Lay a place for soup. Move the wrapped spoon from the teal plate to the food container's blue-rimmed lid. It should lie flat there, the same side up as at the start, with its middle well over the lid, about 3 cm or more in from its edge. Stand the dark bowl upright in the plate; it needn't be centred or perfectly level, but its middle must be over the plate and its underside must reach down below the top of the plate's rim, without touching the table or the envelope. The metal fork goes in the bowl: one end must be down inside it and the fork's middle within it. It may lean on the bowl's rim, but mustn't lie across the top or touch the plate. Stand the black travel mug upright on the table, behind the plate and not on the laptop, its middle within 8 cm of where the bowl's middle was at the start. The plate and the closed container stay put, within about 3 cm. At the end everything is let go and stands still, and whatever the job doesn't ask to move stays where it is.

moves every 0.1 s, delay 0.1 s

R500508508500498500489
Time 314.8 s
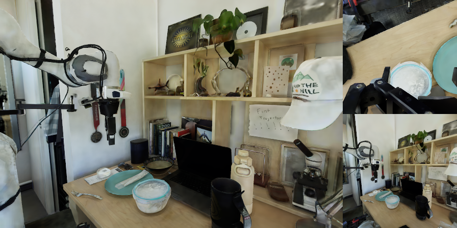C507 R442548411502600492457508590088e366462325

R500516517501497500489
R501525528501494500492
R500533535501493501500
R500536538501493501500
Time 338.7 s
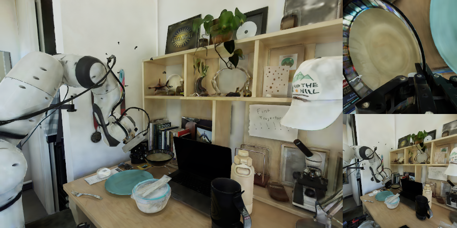C507 R462601503552582522423557470006e420477396

R499491494
R499494496
R499498498
hold
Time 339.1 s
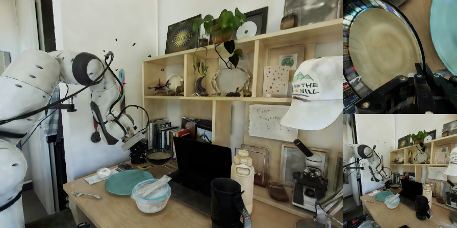C507 R462598501554582521424557470006e419476394

R499503502
R500503503
R500502503
R501502503
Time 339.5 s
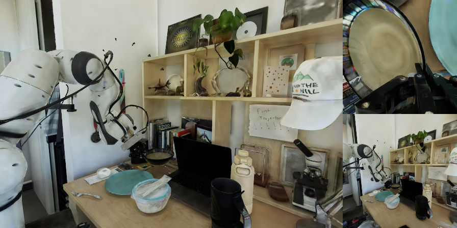C507 R462598501553582521424557470006e419475394

R501502503
R502502503
R502502503
R494502495
R485503488
R475503478
R467502469
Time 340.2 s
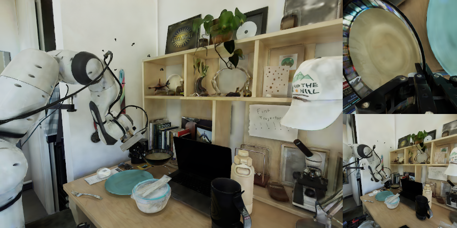C507 R459600500553582520424557469006e418475394

R466498465
R466493461
R466491459
R466491459
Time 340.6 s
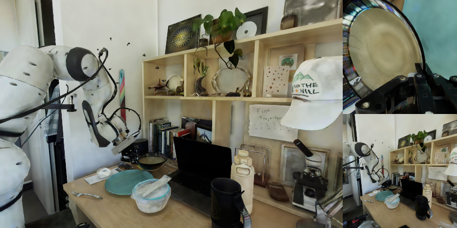C507 R449602491552583519423556469006e414471391

R464491458
R463492458
R464492459
R464492459
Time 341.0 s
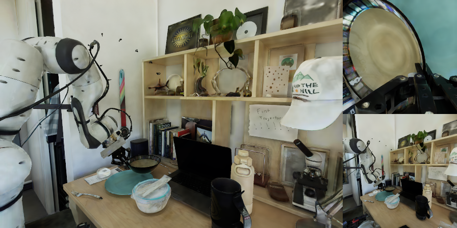C507 R439603481552583519423555469006e409467386

R465492459502500498494
R468492462503500498494
R473498466503500498494
R478503471503499497494
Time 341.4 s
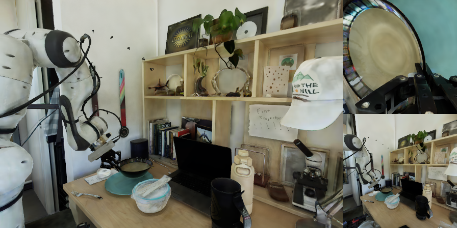C507 R428604471551584519422555469006e405464382

R486503479502499497494
R492506486502499497494
R497507492502499498494
R499509496503499498494
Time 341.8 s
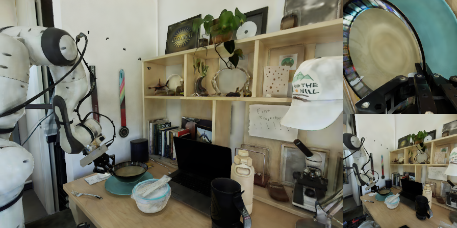C507 R425607466552583519423555469006e404463381

R499510498503499498494
R499511499
R499511500
R499510501
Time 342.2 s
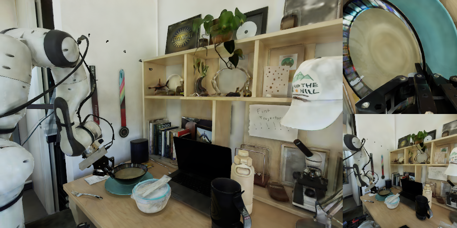C507 R424610464553583519423556469006e404464382

R500509502
R500509504
R500506505
R500503505
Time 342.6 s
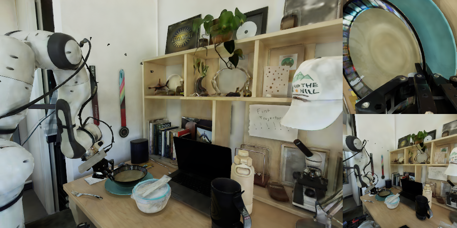C507 R424613464553583519423556469006e405465384

R500501505
R500500505
R500500505
R500500505
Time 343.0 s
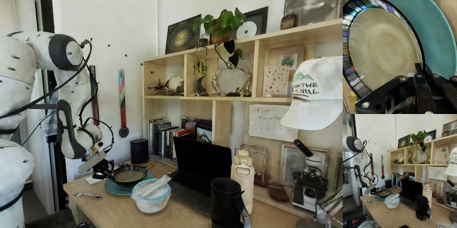C507 R424613464553583520423556470006e405465385

R500500504
R500500502
hold
hold
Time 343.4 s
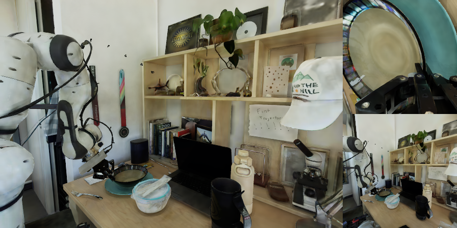C507 R424613465553582521424557470006e405465385

hold
hold
R499500500499500500529
R499500500499500500529
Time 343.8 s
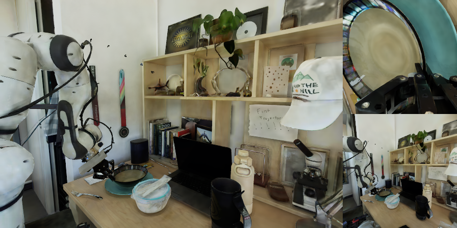C507 R425613465554582521424558470007e405465385

R499500500499500500528
R497502497499500501518
R497505493498500502508
R497506493
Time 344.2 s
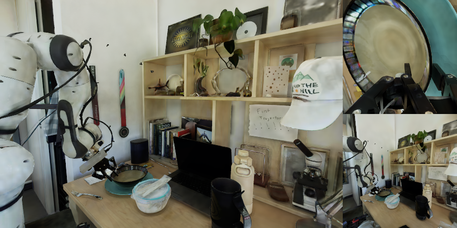C507 R425611467555581522425559471035e405465385

R497506493
R497505493
R498504495
R498503497
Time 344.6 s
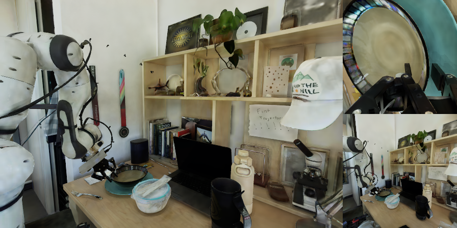C507 R425612465555581521425559470035e405465385

R498502499
hold
R493491498
R487482496
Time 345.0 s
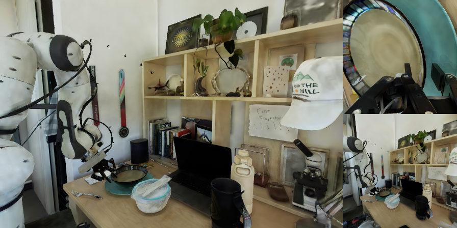C507 R424613465554582520424557470035e405465384

R479468492
R474457488
R476460485499495501500
R480468482497490502500
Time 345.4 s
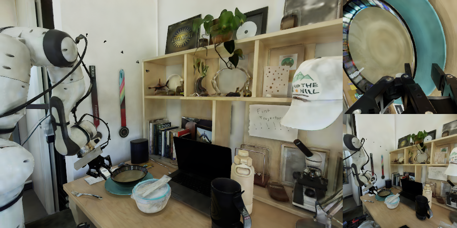C507 R417606464551584519423555468035e402462379

R486481480494485505500
R489490480492482507500
R491497480491480508500
R492500481491479509500
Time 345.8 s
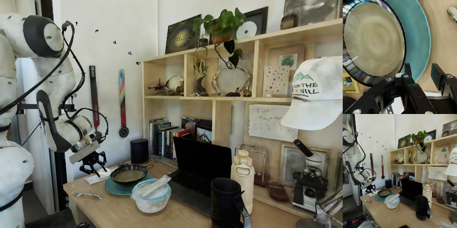C507 R411602458540589520427545449035e398458370

R492502481490479509500
R492502481490479509500
R491502482490478509500
R490502482491478509500
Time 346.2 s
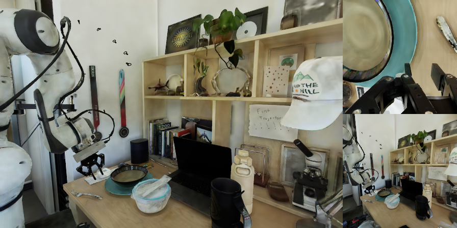C507 R408604454528594517434532432035e398457367

R490502482491478509500
R490502481491478509500
R490502481491478509500
R489502483491479508500
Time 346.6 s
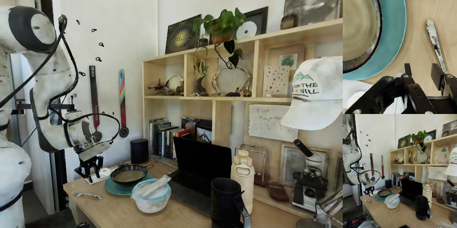C507 R406606449514598511447517417035e397457366

R489501487494483506500
R490500488494485504500
R491500487494487504500
R491500487493488504500
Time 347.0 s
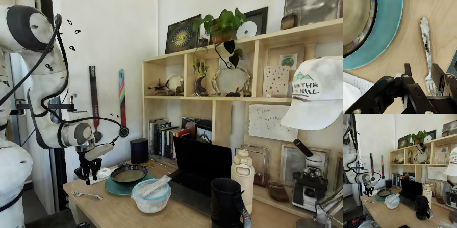C507 R403607446506600508460510409035e396457365

R492500487493489503500
R492500488493490503500
R491499489493490503500
R493498492494492503500
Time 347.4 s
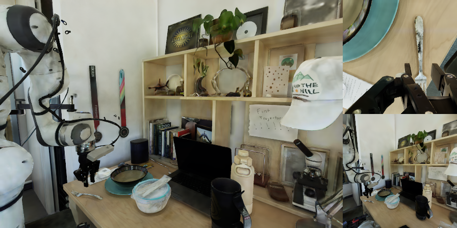C507 R402608443501600503469504405035e396457365

R494497496496495502500
R496496498497497501500
R496496499
R496496499
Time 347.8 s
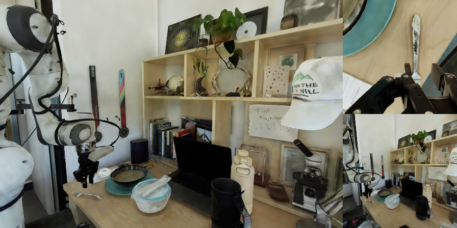C507 R401608442500600502473502404035e396457365

R496496499
R497496500
R499497500
hold
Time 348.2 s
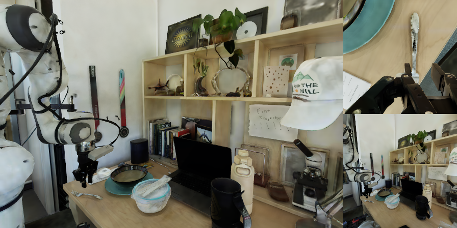C507 R400607442500600500474500403035e395456365

hold
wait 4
R500510500
R500518501500499500500
R500530502500498500500
